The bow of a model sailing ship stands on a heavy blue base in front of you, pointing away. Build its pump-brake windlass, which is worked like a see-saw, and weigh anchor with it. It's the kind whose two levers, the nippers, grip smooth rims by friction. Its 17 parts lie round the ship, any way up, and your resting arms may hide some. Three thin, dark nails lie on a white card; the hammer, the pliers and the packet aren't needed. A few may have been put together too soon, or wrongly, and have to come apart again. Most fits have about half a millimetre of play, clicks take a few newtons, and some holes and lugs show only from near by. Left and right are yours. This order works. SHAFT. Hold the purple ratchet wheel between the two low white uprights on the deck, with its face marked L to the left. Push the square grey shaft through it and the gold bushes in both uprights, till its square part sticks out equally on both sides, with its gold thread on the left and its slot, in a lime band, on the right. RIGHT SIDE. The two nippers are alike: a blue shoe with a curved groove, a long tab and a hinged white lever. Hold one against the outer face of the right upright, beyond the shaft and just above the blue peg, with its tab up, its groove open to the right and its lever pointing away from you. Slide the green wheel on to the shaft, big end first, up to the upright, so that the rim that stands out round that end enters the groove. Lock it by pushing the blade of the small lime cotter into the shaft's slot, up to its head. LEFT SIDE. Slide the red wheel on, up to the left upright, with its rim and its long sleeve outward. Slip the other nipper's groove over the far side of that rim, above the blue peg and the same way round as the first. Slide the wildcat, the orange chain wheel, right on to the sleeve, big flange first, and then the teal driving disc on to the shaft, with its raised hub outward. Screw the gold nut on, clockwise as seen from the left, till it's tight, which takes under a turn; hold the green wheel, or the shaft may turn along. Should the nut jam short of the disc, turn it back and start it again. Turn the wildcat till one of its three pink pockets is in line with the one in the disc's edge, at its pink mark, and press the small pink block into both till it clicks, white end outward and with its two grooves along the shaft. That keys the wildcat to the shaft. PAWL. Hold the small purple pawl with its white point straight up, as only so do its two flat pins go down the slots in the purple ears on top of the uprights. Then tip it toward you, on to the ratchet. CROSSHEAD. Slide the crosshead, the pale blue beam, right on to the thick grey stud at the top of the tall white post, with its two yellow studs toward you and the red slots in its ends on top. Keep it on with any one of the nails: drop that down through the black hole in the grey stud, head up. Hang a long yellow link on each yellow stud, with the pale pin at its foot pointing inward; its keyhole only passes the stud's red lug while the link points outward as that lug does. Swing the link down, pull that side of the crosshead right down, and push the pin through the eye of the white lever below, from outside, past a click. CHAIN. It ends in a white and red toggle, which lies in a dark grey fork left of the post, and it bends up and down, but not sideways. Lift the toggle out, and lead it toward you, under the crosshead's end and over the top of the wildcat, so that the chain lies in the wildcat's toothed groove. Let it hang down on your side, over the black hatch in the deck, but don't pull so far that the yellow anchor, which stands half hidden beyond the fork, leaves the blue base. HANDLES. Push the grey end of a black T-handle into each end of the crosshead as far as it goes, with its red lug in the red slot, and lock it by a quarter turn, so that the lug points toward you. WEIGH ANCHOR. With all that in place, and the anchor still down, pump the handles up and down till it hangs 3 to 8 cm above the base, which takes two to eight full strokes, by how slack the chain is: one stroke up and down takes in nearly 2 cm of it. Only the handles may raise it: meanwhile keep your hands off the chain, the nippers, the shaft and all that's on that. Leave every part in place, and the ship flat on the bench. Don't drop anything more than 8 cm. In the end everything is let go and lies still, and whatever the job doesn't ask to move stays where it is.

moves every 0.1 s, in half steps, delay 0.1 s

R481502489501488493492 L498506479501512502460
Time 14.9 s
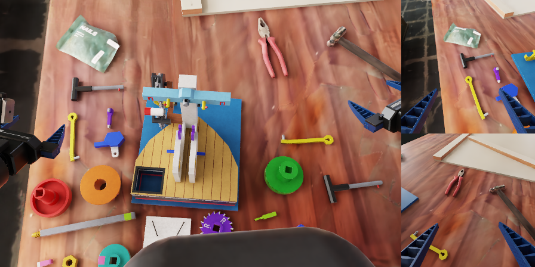C569 R591658334463557573588498547101e596642226 L412662319516559579598501479101e418653212

R463502481500478487492 L495514455502522504460
R444504470498466479500e536470482 L483522430496530506460e438466426
R434504464498460474500e546460481 L482524415493538508460e421448419
R424510451497450468500 L477528393488548513467
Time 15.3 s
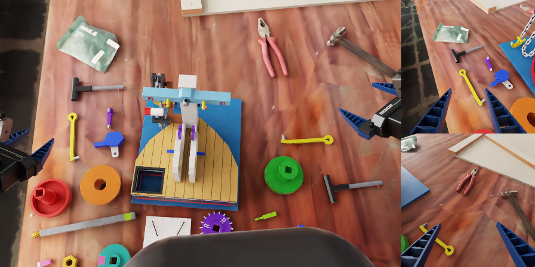C569 R582658330456561566578489562094e599638225 L412664309530559575592504460047e411649204

R413508448498444465500 L478526381488554511484
R407506444498438465500e545444518 L472526375487556509500e434428446
R402502440498432465500e549432531 L473528372487558509500e435420452
R411510435499430462500 L480550387486556507500
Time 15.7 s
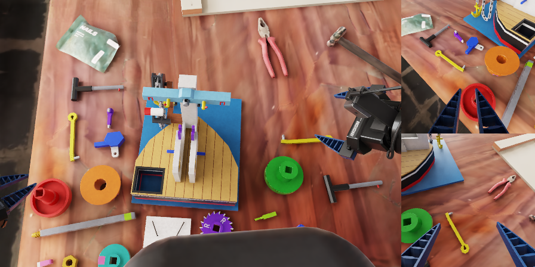C569 R564660319449574545541475588094e607630227 L409669285552567553566507426023e398637193

R411508435500430464500 L491564408487554502500
R414506436502428470500e517444561 L509562435491548500500e457446513
R418506436504426473500e512440563 L521554453493544499500
R430514432504428473500 L531540473495538498500
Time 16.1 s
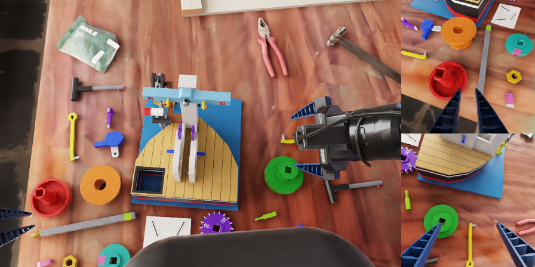C569 R546662305452586519485471594094e611620238 L409681268566571525533503406023e388625192

R430514432506426477500 L535528494496532497500e479484542
R433516435509424482500e480480562 L521514501499518498500e481478525
R437518438510424484500e475478562 L504504500
R446524438510424484500
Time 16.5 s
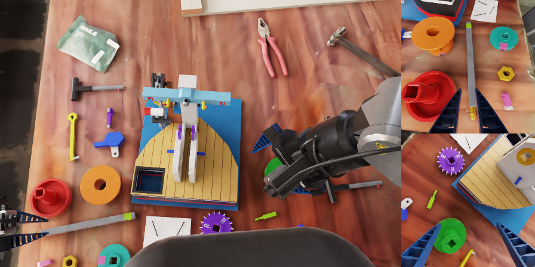C569 R532666291462592499434473570094e608615250 L414685266570570512515501401023e384622198

R444524439511424486500
R445526440511424486500e455476570 Le482464500
R449528443512424485500e446470575 Le479454502
R455530447514426484500 L498504492
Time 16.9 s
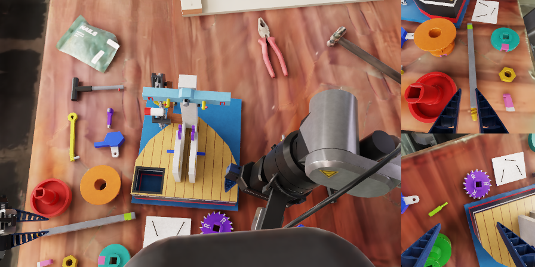C569 R522672278476596488405479522094e599612263 L414685266570570512515502401023e383619198

R458530447515426486500
R463528454513434486500
R470528459514440488500e430478551 Le479454508
R477526469515448490500 Le478450509
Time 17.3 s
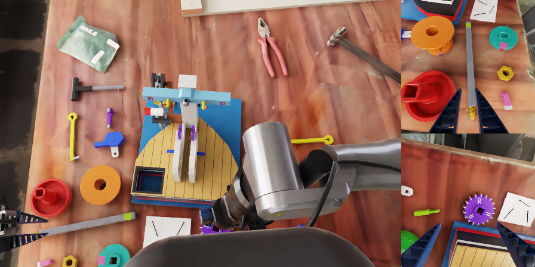C569 R514678268491599490405489472094e586610275 L414685266570570512515502401023e382617198

R481524476514454493500 L496504493
R485522483511462495500e452484524
R489518488509468495500e458474524
R494508496507482496500 Le488470508
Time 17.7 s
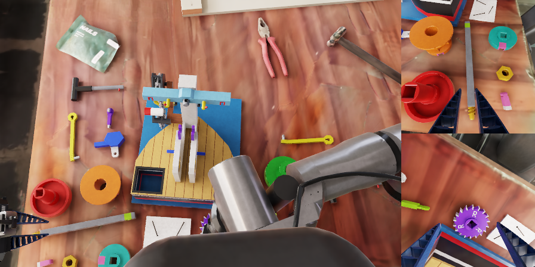C569 R510684263499600498419498442094e575607281 L414685266570570512515501401023e380612199

R497502499502494499500 Le490472507
L498502496
hold
hold
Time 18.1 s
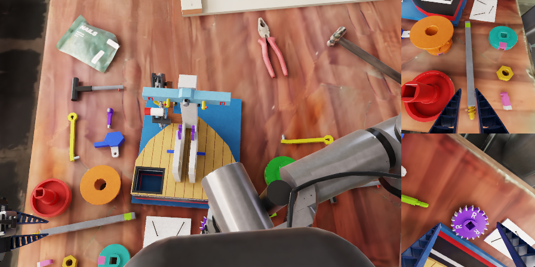C569 R510684263499600499420499439094e573606282 L414686266570571511515501401023e379609200

hold
hold
hold
hold
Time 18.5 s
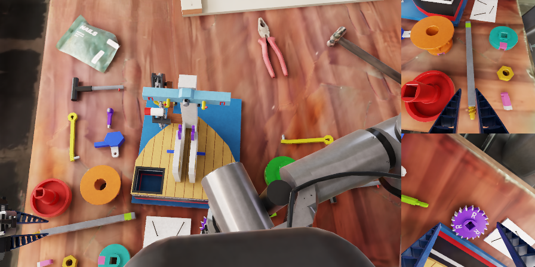C569 R509684263499600499420499440094e573606282 L414685266570571512515501401023e379609200

hold
R497512499
R495524498502498499500
R497518495e482482509
R499516494e484472513
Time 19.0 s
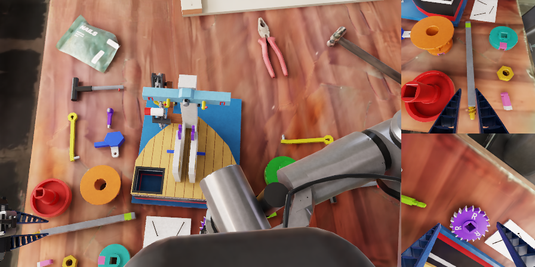C569 R509687263499600499421499439094e572607282 L414685266570571512515501401023e379609200

R502516504
R501514502
R499512498e487478509
R499514498e483470511
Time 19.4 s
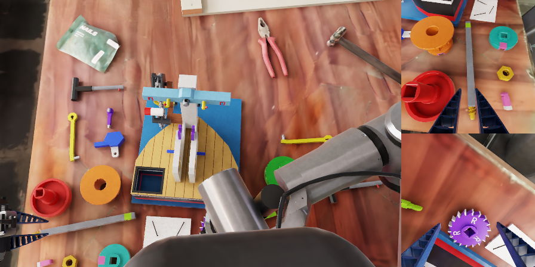C569 R509690262499600499421499439094e570603284 L414685266570571512515501401023e379609200

R502512504
R501508502
R499508498
R499510498e485480505
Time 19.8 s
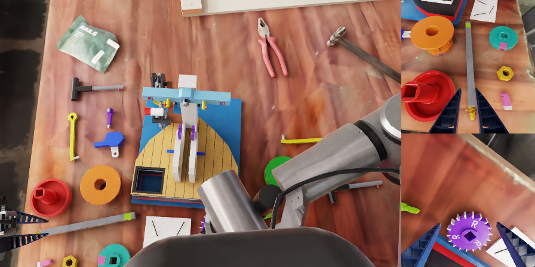C569 R509692263500600500421500439094e568600285 L414685266570571512515501401023e379609200

R498512496e483478506
R502504504
hold
R500500500500500500463
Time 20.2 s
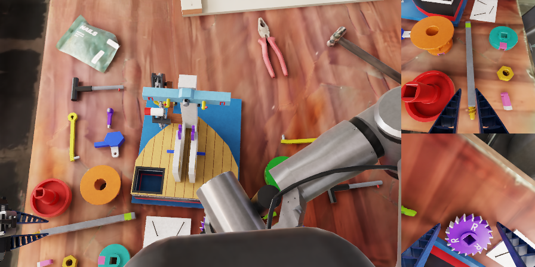C569 R509693263500600500421499439094e566598285 L414685266570571512515501401023e379609200

R499500498500500500463
R500500500500500500476
R500500500500500500486
R500500500500500500486
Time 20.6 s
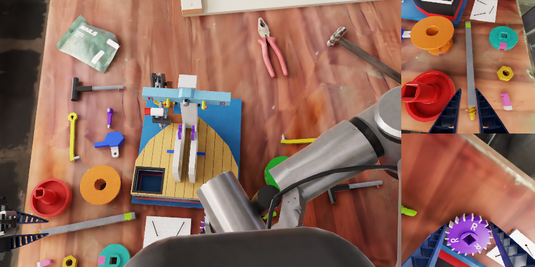C569 R509693263500600500421499439071e566597285 L414685266570571512515501401023e379609200

R500500500500500500486
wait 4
R500476500
R500452500
R490438498493506508490
R483434493483512515490
R471436497470524529490e580468477
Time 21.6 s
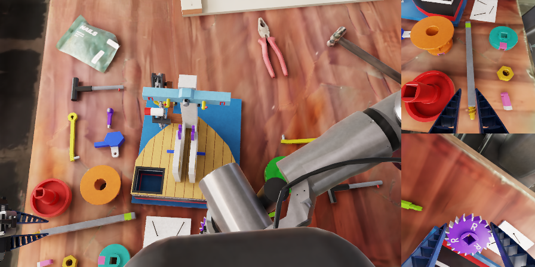C569 R508684261497600494419494441071e571592285 L414685266570571512515501401023e379609200

R465438502462534540490e602484462
R467438515463544546490
R465436515462548549490
R470442520462548549490
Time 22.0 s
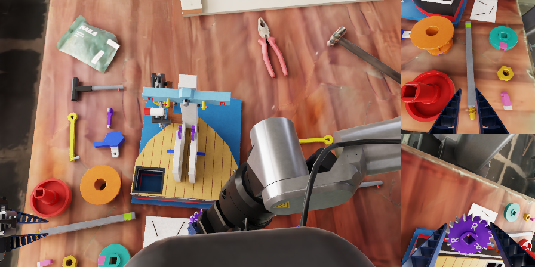C569 R500670260464589473416456468071e589590276 L414685266570571512515501401023e379609200

R473448527463548550490
R476454528461548551490
R477456530460548549490
R479458529461548547490
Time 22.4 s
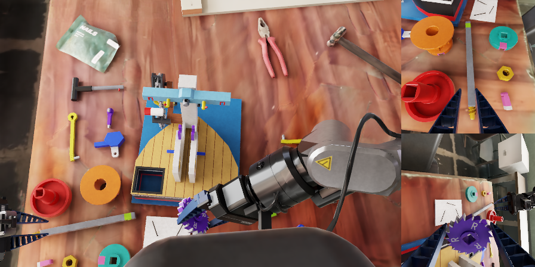C569 R493658265425559471436424510071e605596262 L414685266570570512515501401023e379609200

R480458528461546547490e533578423
R486464525464542543490e521584422
R489468526465538542490
R490476525471532535490
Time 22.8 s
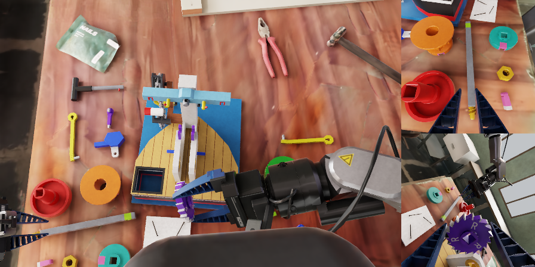C569 R489648271404523487473415546071e611610248 L414685266570570512515501401023e379609200

R493482526475530531490
R496490527480526526490
R497498529481522521490
R499508525490512512490
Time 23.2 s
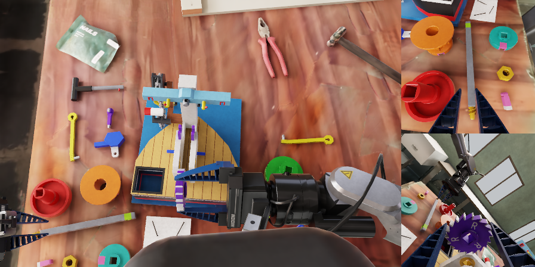C569 R487644277400502504501421562071e610623237 L414685266570570512515501401023e379609200

R501514520497504504490
R502516517
R501512515
R500512513
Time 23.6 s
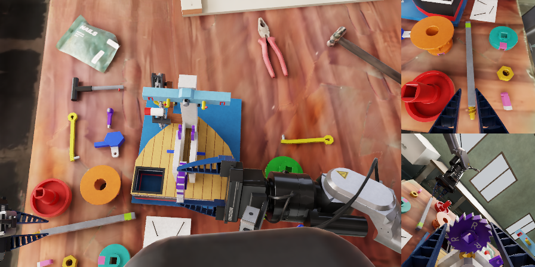C569 R487647281400499508506423564071e607627236 L414685266570570512515501401023e379609200

R499510512
R501510511
R500510509
R500506504
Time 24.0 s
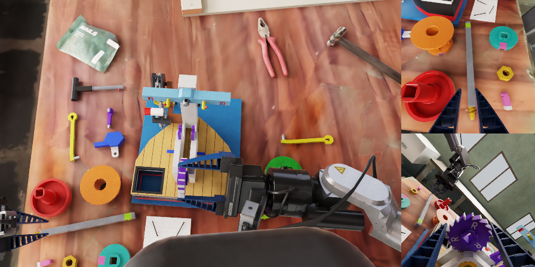C569 R487650283400499508506423564071e606628237 L414685266570570512515501401023e379609200

R498500501
hold
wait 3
R500502504499502498490
R499506507498502496490
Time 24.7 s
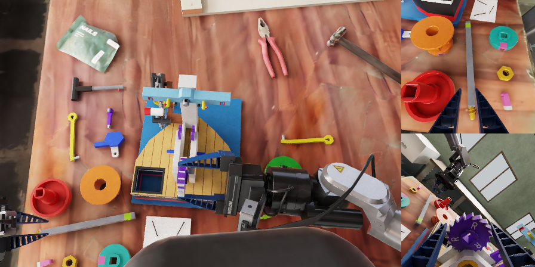C569 R487650284400499508506423564071e605629237 L414685266570570512515501401023e379609200

R500504504
R500504504
R502508508
R502508508
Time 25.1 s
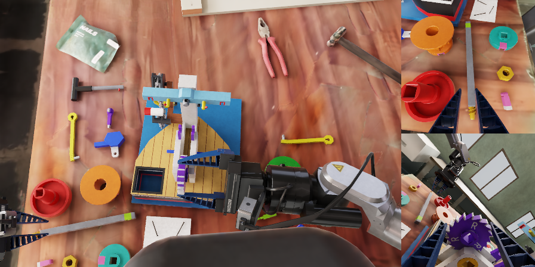C569 R487651285400500509505424564071e605629238 L414685266570570512515501401023e379609200

R500506504
R500506504
R499506507
R500508509
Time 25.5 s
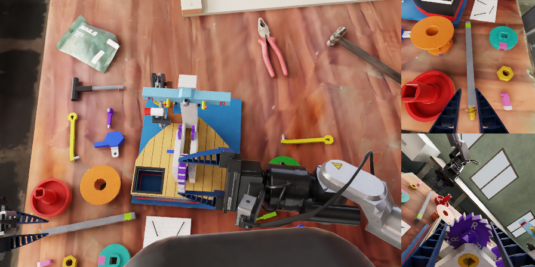C569 R487653287400500509505424564071e604629238 L414685266570570512515501401023e379609200

R500504504
R500506504
R501506506
R500508509
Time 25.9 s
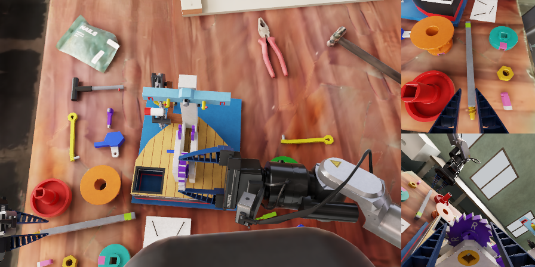C569 R487654288400500509505424564071e604630239 L414685266570570512515501401023e379609200

R501506506
R500506504
R501506506
R500508509
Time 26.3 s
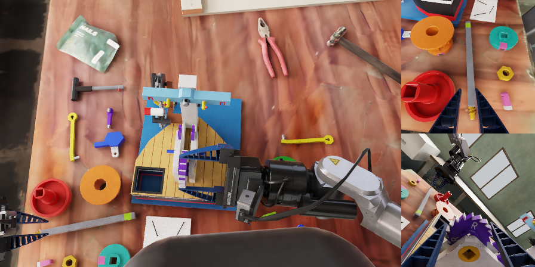C569 R488655289400500509505424564071e603631240 L414685266570570512515501401023e379609200

R501506506
R500504504
R501506506
R500508509
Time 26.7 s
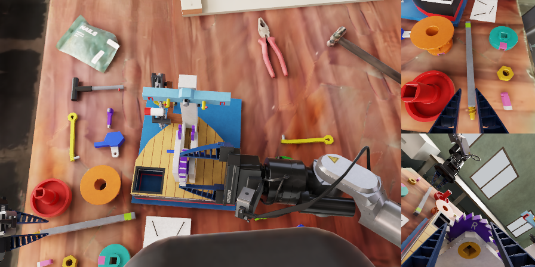C569 R488657290400500509505424564071e602631240 L414685266570570512515501401023e379609200

R501506506
R500504504
R500506504
R500504504
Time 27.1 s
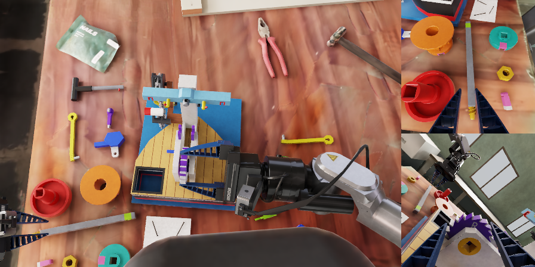C569 R488658292400500509505424564071e601632241 L414685266570570512515501401023e379609200

hold
hold
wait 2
L510510497500496500500
L518518495
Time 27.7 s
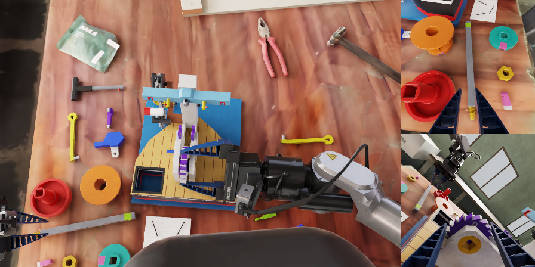C569 R488658292400500509505424564071e601632241 L414686266570571512516501401023e379609200

L517516494500496500500
L514514497
L513514500
L512512501
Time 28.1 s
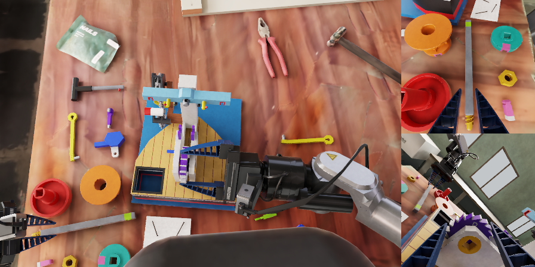C569 R488658292400500509505424564071e601632241 L417689265569571514518502402023e379610198

L508506503
L508506503
L508506503e497498508
L508508503e497498508
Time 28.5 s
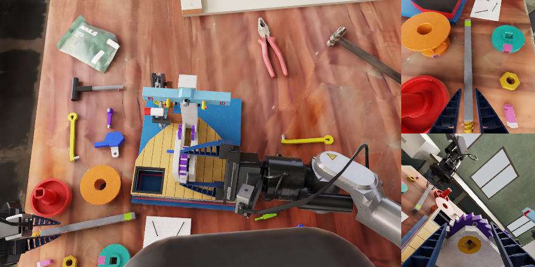C569 R488658292400500509505424564071e601632241 L419691265569571514518501402023e380611198

L508508503
L508506503
L505504502
hold
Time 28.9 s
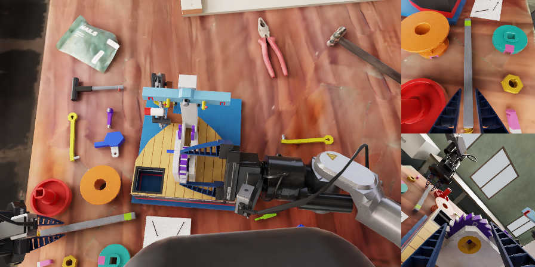C569 R488658292400500509505424564071e601632241 L420692265569571514518501402023e380611199

L501500502499500498478
L501500502500500500478
L501500502500500500487
L500500500500500500487
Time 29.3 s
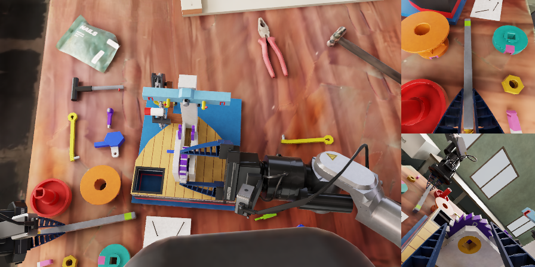C569 R488658292400500509505424564071e601632241 L420692266570571514518501402014e380611199

L500500500500500500487
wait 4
L500478500
L498456501
L505436509501502497490
L512428514501504497490
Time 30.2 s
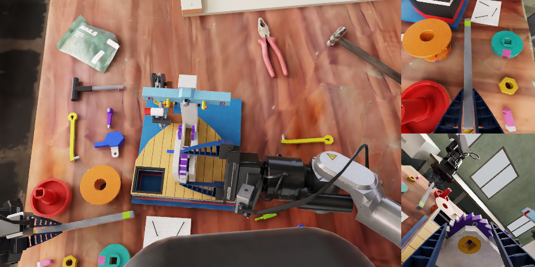C569 R488658292400500509505424564071e601632241 L420686266570570513518501402014e379608199

L526422538504508495490
L535422556505512493490
L538440566505514497490
L533460564505512502490
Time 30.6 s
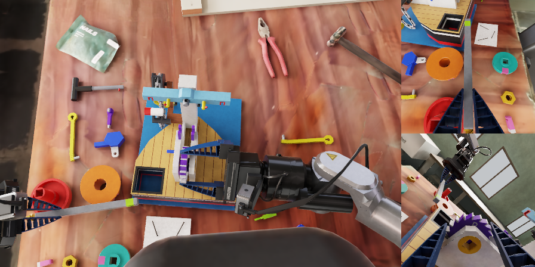C569 R488658292400500509505424564071e601632241 L427671275573568510511502401014e377604206

L532468562504512503490
L522478543503508501490
L523478545503510501490
L525480550499512503490e508498568
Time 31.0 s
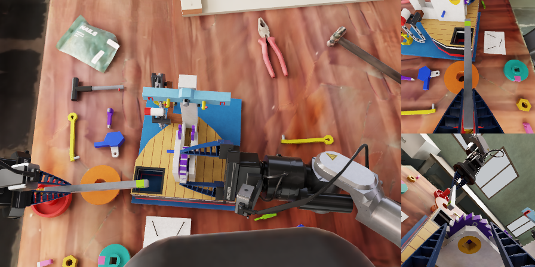C569 R488658292400500509505424564071e601632241 L431667284572569506505503400014e377605217

L528474555504510503490e510492569
L520476544501510502490
L518482536498510501490
L517482534500508500490
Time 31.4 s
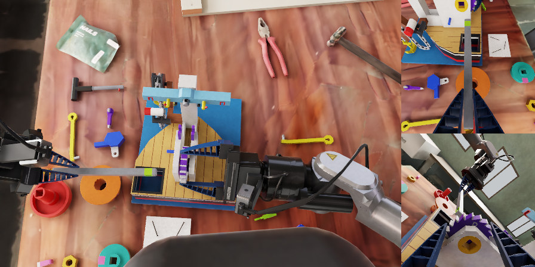C569 R488658292400500509505424564071e601632241 L435663294571571499497502400014e380605230

L514484527500508500490e509482540
L507490514e502472526
L506494508
L512496505
